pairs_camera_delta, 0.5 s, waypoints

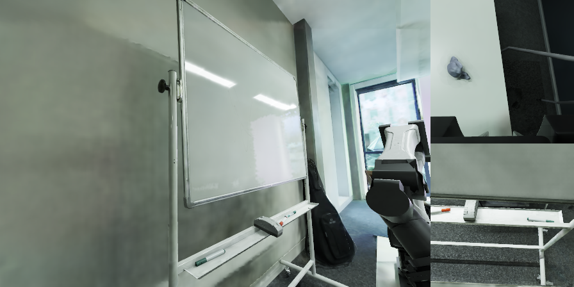R 356 285 253, 6 69 -72, -72 -47 -51, 33. Camera 392, -3 -99 10

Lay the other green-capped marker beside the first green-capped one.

position x=-145 y=+21 z=+127 rotation rx=+0.9 ry=+33.5 rz=+0.3 grip=-1
